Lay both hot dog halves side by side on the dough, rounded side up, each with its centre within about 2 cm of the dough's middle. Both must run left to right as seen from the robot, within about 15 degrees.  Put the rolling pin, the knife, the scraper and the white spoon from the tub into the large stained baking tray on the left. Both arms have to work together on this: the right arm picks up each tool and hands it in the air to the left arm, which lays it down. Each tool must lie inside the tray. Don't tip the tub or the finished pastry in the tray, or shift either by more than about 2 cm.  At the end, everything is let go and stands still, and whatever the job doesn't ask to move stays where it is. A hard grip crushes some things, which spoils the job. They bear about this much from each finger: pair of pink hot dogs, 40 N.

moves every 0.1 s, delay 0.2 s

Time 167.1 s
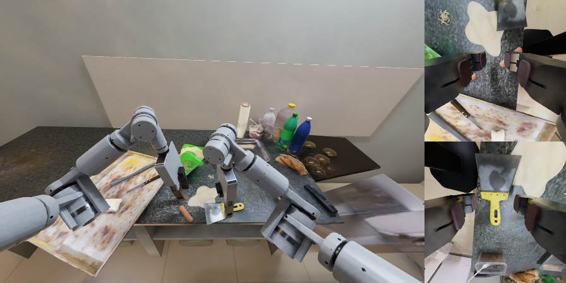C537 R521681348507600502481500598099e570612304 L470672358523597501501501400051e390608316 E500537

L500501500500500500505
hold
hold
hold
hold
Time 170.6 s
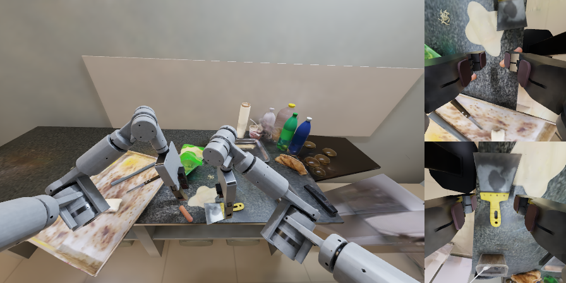C537 R521685348506600501484500599099e571614304 L470672358523597501501501400055e390608316 E500537

R503512500 L500500500500500500505
R501510500
R500509500
R500505500 L500500500500500500505
R500502500e503497503
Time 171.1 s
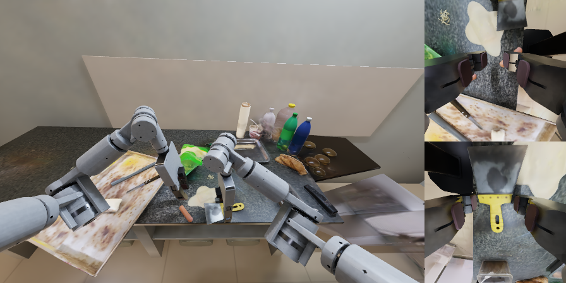C537 R521691348506600501487500599100e573616303 L470672358523597501501501400055e390608316 E500537

Re503497504
hold
hold
hold
L500501500500500500505
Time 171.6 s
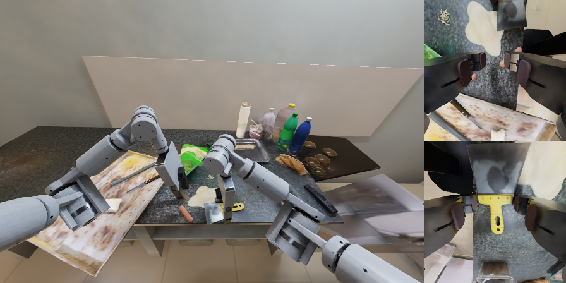C537 R522692347507600501486500599100e574616304 L470672358523597501501501400050e390608316 E500537

hold
hold
L500500500500500500505
hold
hold
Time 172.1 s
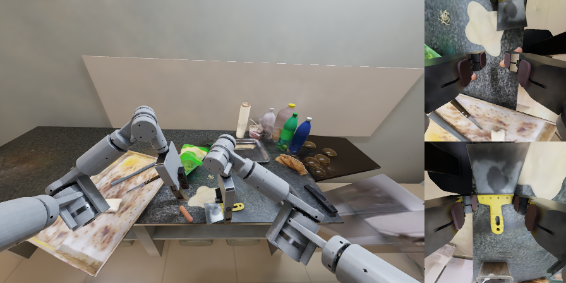C537 R522692347507600501486500599100e574616304 L470672358523597501501501400055e390608316 E500537

L500501500500500500506
hold
hold
L500500500500500500506
hold
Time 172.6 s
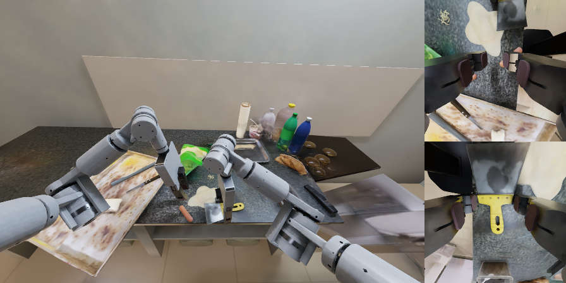C537 R522692347507600501486500599100e574616304 L470672358523597501501501400056e390608316 E500537

hold
L500501500500500500507
hold
hold
L500500500500500500506
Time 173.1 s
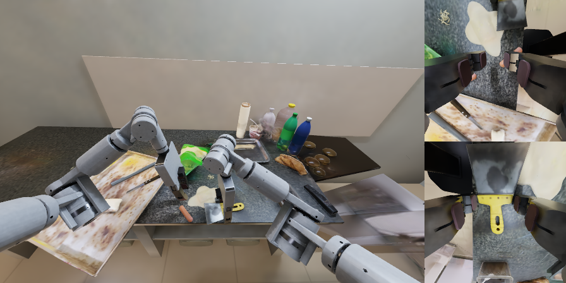C537 R522692347507600501486500599100e574616304 L470672358523597501501501400050e390608316 E500537

hold
hold
L500501500500500500506
hold
hold
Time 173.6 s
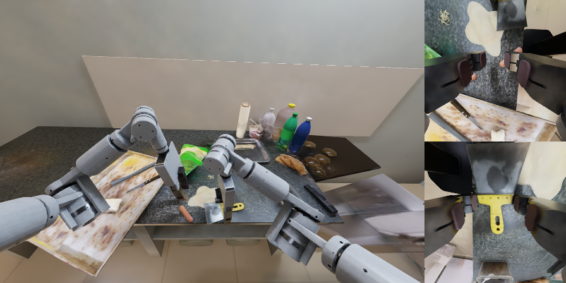C537 R522692347507600501486500599100e574616304 L470672358523597501501501400054e390608316 E500537

L500500500500500500507
hold
hold
L500501500500500500506
hold
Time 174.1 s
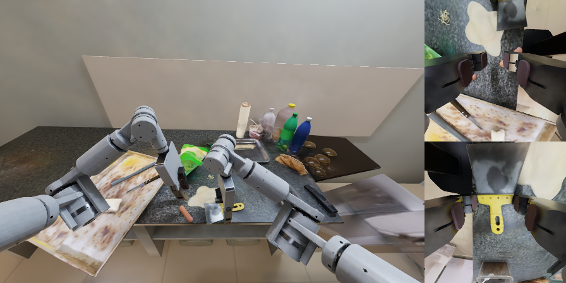C537 R522692347507600501486500599100e574616304 L470672358523597501501501400056e390608316 E500537

hold
L500500500500500500507
hold
hold
L500501499499500500506
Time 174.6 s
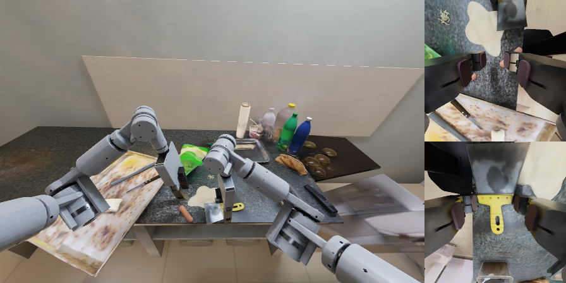C537 R522692347507600501486500599100e574616304 L470672358523597501501501400050e390608316 E500537

hold
hold
L500500500500501500507
hold
hold
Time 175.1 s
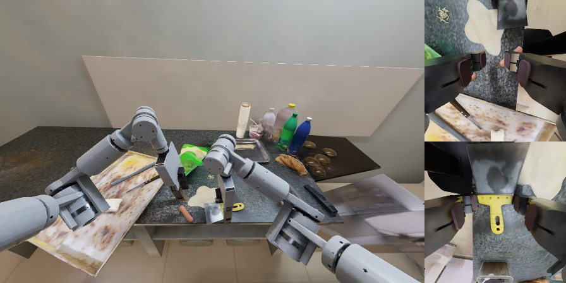C537 R522692347507600501486500599100e574616304 L469672358522598500501500400054e390608316 E500537

L500501500500500500506
hold
hold
L500500500500500500506
hold
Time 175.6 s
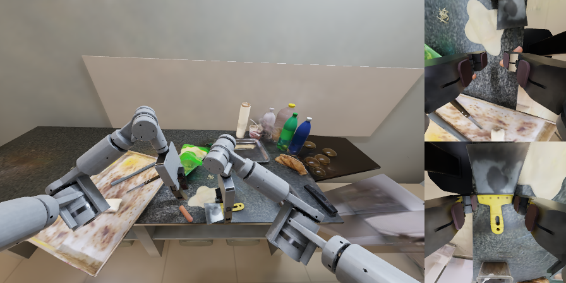C537 R522692347507600501486500599100e574616304 L469672358522598500501500400056e390608316 E500537

hold
L500501500500500500507
hold
hold
R499501499 L500500500500500500506
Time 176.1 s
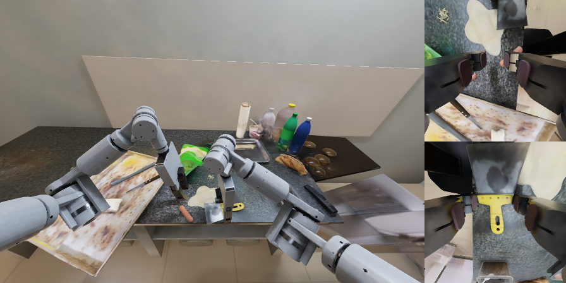C537 R522692347507600501486500599100e574616304 L469672358522598500501500400051e390608316 E500537

R498502499
R498502500
L500500500500500500505
hold
hold
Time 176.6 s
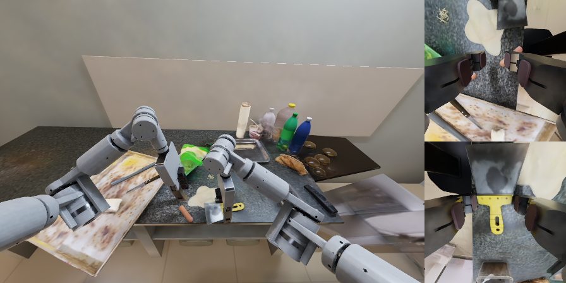C537 R521692348507600501487500599100e574616304 L469672358522598500501500400051e390608316 E500537

L500501500500500500506
hold
hold
L500500500500500500505
hold
